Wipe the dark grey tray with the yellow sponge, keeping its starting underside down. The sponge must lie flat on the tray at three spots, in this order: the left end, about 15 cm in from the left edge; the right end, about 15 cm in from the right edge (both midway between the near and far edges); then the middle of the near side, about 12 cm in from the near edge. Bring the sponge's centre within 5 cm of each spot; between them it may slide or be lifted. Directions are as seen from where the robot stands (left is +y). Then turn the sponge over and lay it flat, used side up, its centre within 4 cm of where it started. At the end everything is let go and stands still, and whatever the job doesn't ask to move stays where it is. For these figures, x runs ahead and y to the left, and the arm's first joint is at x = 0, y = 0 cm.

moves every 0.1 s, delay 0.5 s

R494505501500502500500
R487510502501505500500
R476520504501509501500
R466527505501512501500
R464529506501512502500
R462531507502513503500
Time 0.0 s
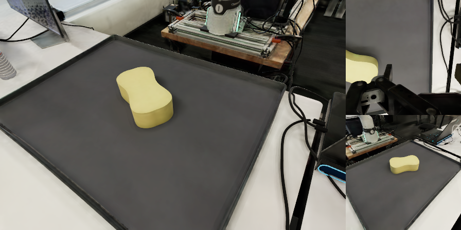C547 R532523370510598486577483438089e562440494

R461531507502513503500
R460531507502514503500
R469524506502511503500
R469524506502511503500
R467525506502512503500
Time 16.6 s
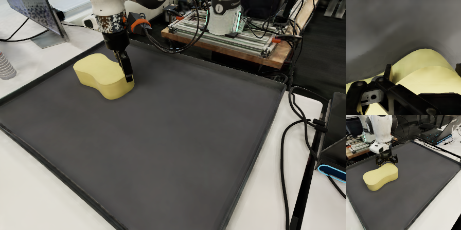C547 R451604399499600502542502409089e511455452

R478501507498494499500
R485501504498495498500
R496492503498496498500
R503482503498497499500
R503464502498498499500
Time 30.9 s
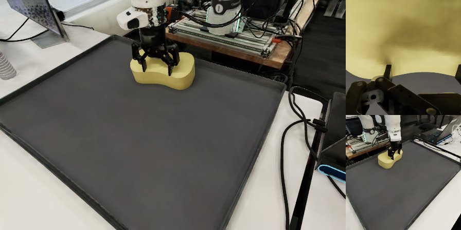C547 R480600390499600501595501468089e523448454

R498533496517500493500
R498532498515500494500
R495518491511500496500
R491502481507500498500
R490475479500500501500
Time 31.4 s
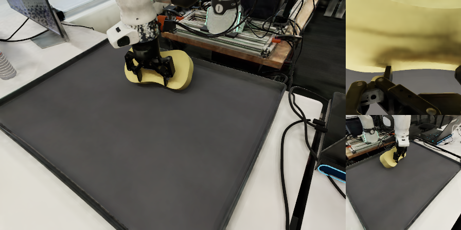C547 R477603381503599511595501468089e518454446

R491456481495500503500
R496437489490500504500
R502423497486500504500
R509418509484504504500
R514419521482506504500
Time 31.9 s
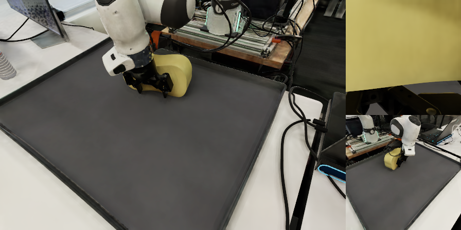C547 R476611377509597524595499468089e513463438

R518443535486511503500
R521466541491513502500
R521485541495514501500
R519495531496512500500
R516499525497511499500
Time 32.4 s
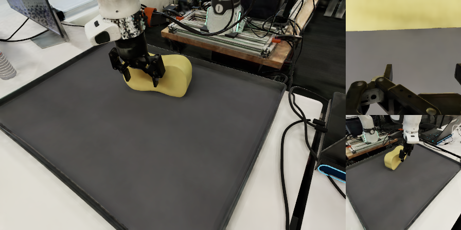C547 R471590370502599511593502464089e519454445

R513499521497510499500
R511498519497509499500
R510498517497508499500
R509497516497508499500
R509497515497508500500
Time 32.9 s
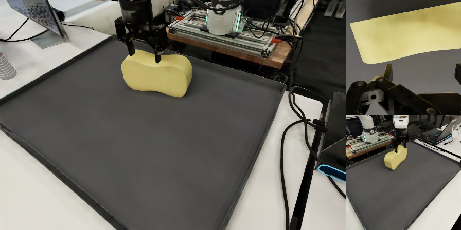C547 R475579380499600503587502451089e531444458

R509497515498508500500
R508496514498506500500
R507496511498528500500
R505495509497547500500
R505496507497543500500
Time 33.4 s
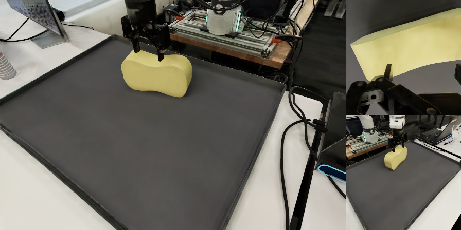C547 R477580384500600502583501444089e533443460

R505496506498552500500
R506496505498558500500
R506496505498548500500
R506496505498554500500
R506496506498559500500
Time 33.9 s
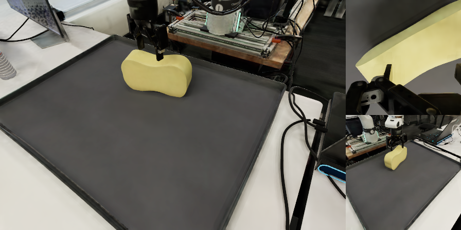C547 R478580387500600502562502422089e534442462

R506496506499548500500
R507497506499530500500
R507497506499514500500
R506497507499507499500
R505496507499503499500
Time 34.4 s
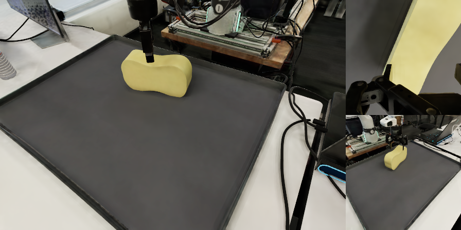C547 R478580387500600501509501400089e534442462

R505496507
R506496505
R506497503
R505498501
R502499500
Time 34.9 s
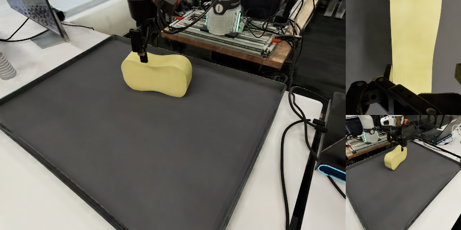C547 R478580387500600501469501405089e535442462

hold
hold
R499502499
R499502499
R499502499
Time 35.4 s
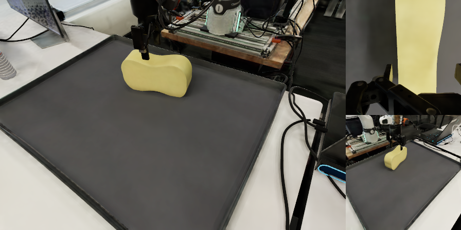C547 R479579389500600500467500406089e536441464

R499502499
R499502499
R499502499
R499502499
R499501499
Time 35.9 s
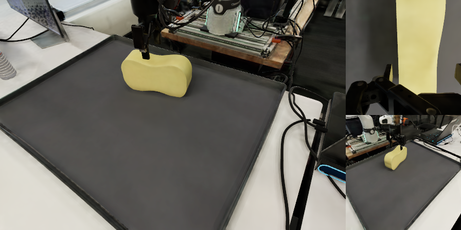C547 R479578389500600500467500405089e537441464

hold
hold
R498500499
R498500499
R498500499
hold
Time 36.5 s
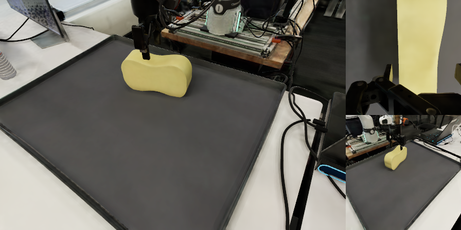C547 R480579389501600500468500405089e536441464

R501506500
R502512502
R503521502500499500500
R503526503
R503525504
R503523505
R502519505
R501516505
R501512505
R500510505
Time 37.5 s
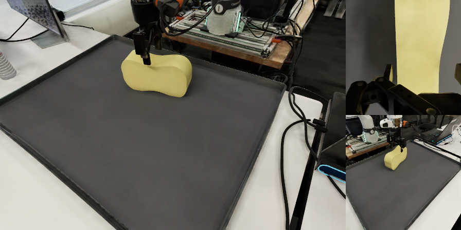C547 R480584388501600499468500405089e534443461

R500509505501499502500
R500507505502499502500
R501501505502499502460
R501495504501499503460
R500494503501499503460
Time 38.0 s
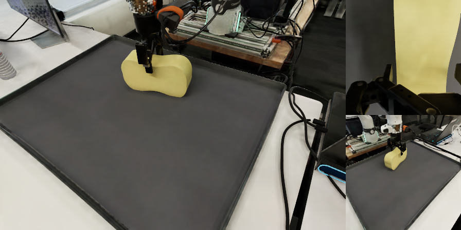C547 R480590388502600499468500405089e530445458

R501494504501499503460
R501494504501499502460
R501494504501499502460
R501495504501499502460
R501495504501499502460
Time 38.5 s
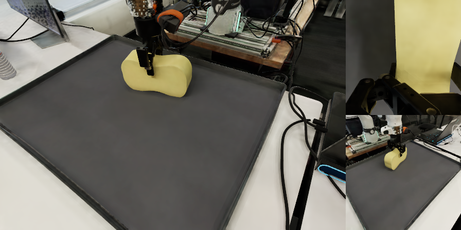C547 R480592388502600499468500405072e529445457

R502495504501499502460
R502496505
R503497505
R503499504
R502500502
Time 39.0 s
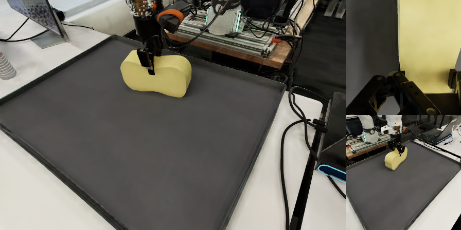C547 R480592388502600499469500405056e529445457

hold
hold
hold
hold
R500492499
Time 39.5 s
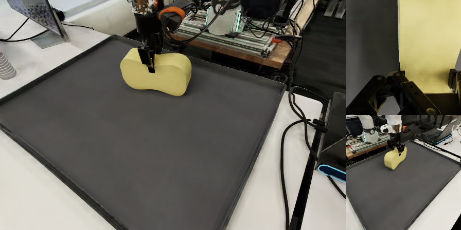C547 R480591389500600499470500405056e530444458

R500483499
R497475495508497498490
R495470492515493496490
R491473485520490495490
R488479480522489494490
R486492478523489494490
R486503476524488494490
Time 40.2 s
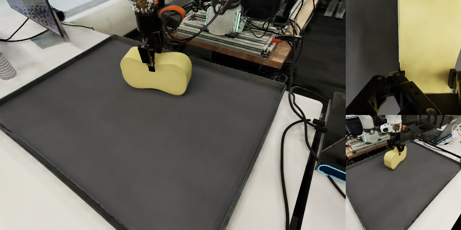C547 R480590390500600500469500405056e531444459

R485511475525488494490
R486515474525488494490
R486517473525488495490
R486518472525488495490
R487520474523488496490
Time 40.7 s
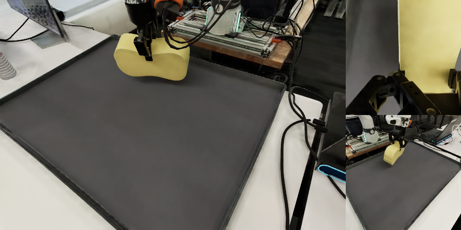C547 R479578389503597523480523405056e531445457

R488522476520489496490
R490522479517491495490
R492519484513493495490
R492516486510494495490
R493515488509494495490
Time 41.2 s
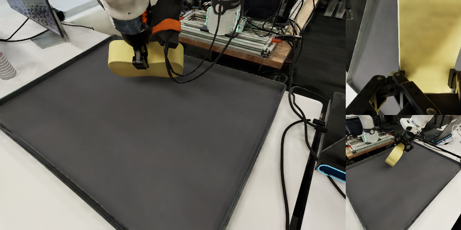C547 R474579384499583555495555417056e522458438

R494514489509494495490
R496514489510494495490
R497515489509494495490
R498514491507496495490
R499512493504497495490
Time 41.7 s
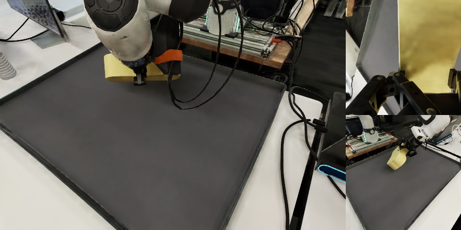C547 R471583379493572569500570428056e518471425

R499510495503498494490
R499508496502498494490
R500507497502498494490
R501508497501498494490
R502508498501498495490
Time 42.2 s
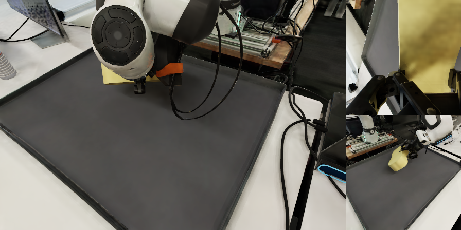C547 R470585377490565575503576435056e518479420

R502507498501499496490
R502504499
R502501499
R503499499
R503498500
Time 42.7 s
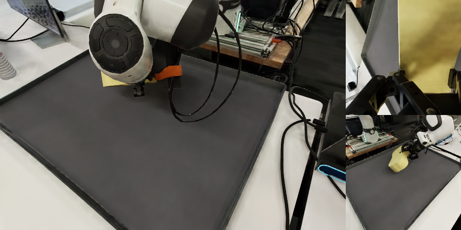C547 R469586377490564576505577436056e518481418

R503499500
R504499500
R503499501
R502499501
R502499501
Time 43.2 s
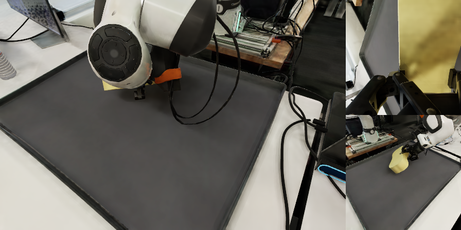C547 R469588376491563577508577437056e517483417

R501499501
R501499501
R501498501
R501498501
hold
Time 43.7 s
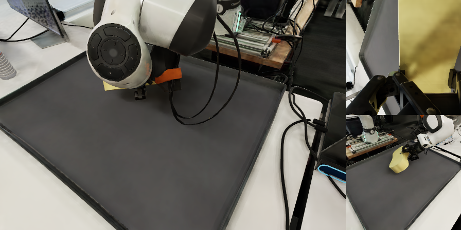C547 R469588376491564577508577437056e517483417

hold
hold
R500501502
R500501502
R500501502
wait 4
R499504500
R499508500
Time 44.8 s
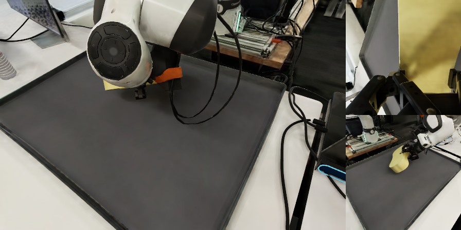C547 R470587376492564577508577437056e517483417

R499512500
R499515499
R498514497499500501533
R497513496498500501533
R497511496498500501533
R497510496498500501525
R497509496499500501517
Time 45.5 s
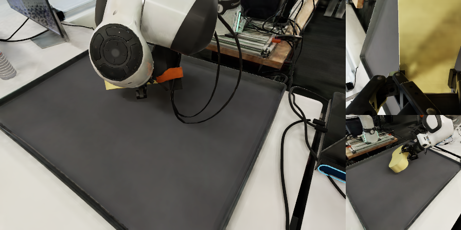C547 R470588377492563577509578437056e517483417

R497508496499500501508
R497507496
R497506497
R497504498
R497501498
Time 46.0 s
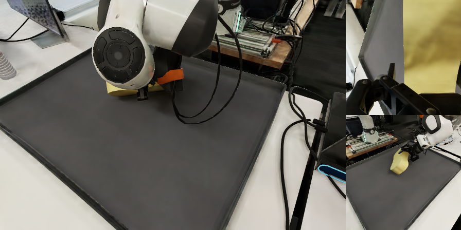C547 R470589377492563577508577437085e517483417

R497500497
R498499497
R498499498
R499504497
R500509495
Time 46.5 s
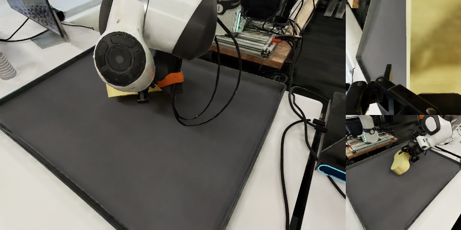C547 R470591377491564576508577436089e517484417

R501514493
R502517492
R502519491
R502519490
R502516486
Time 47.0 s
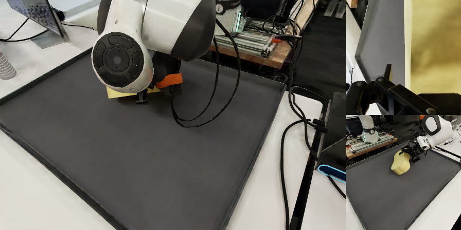C547 R470592376491565576508576436089e517485417

R502512483499500500500
R503506479
R504501477499501500500
R505494475497501499500
R507489474495501498500
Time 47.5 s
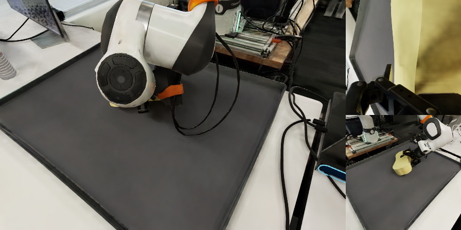C547 R470598373491564576508577436089e516490414

R507476480488501497500
R507464486483501495500
R507454492478500494500
R509446501476500494500
R511446508477499494500
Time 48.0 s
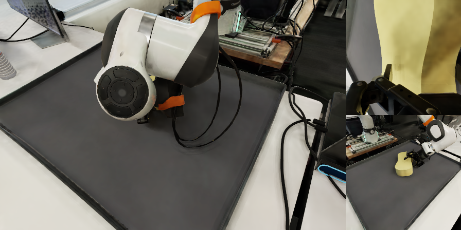C547 R470601365490567573507574433089e517495412

R514451514480499494500
R516467517487498495500
R516483518493497496500
R516495516497497497500
R515502512499497497500
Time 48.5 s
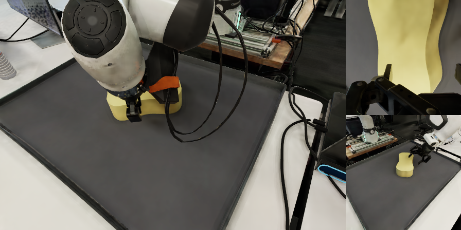C547 R468590355492583555507556417089e516484418

R512502510499498497500
R510500508499498497500
R508497508499498497500
R506496507
R503497505
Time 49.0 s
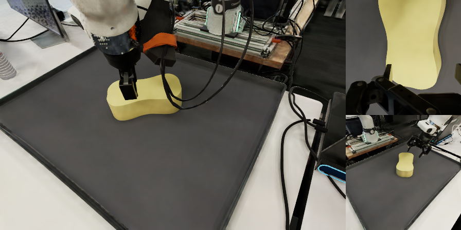C547 R469579357494590543508543410089e518468428

R502499502
R500502500
R500503499
R499503498
R499502498
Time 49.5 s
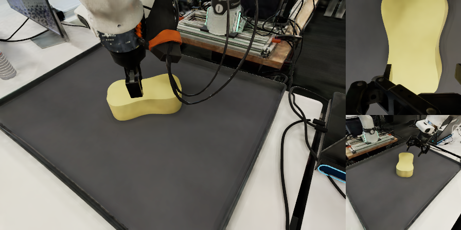C547 R471579359495591542511542410089e518466430

R499501498
R499501498
R499501498
R499501498
R499501498
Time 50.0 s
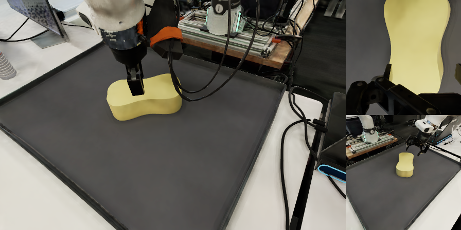C547 R472579359496591542511542410089e519465431

R499501498
R499501498
R499501498
R498501497
R499500498
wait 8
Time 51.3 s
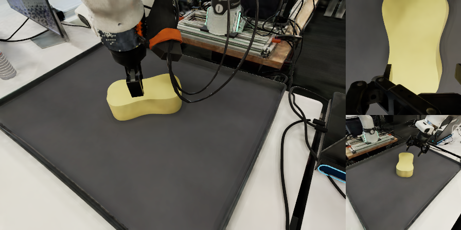C547 R472580359496591542511542410089e518466430

hold
hold
hold
hold
hold
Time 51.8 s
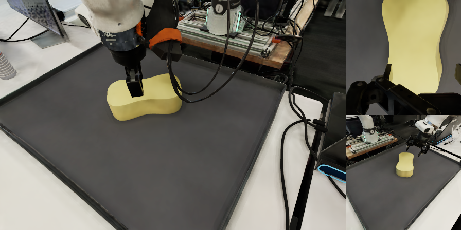C547 R472580359496591542511542410089e518466430

hold
hold
hold
hold
hold
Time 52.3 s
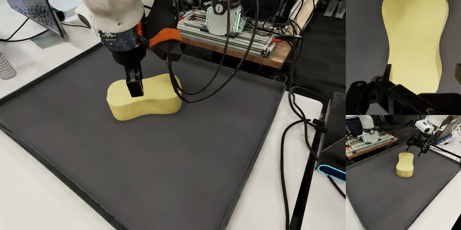C547 R472580359496591542511542410089e518466430

done
